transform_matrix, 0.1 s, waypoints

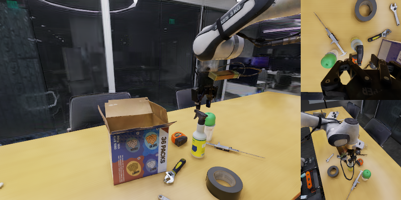R 585 -31 277, -2 0 -100, -4 100 0, 62. Camera 84 459 529, 87 -38 -31, -40 -92 -1
matrix: -0.999 -0.044 -0.017 0.585 -0.044 0.999 -0.003 -0.031 0.018 -0.002 -1.000 0.277; gripper: 0.062

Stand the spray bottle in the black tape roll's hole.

matrix: -1.000 0.025 -0.002 0.590 0.025 1.000 -0.002 -0.029 0.002 -0.002 -1.000 0.233
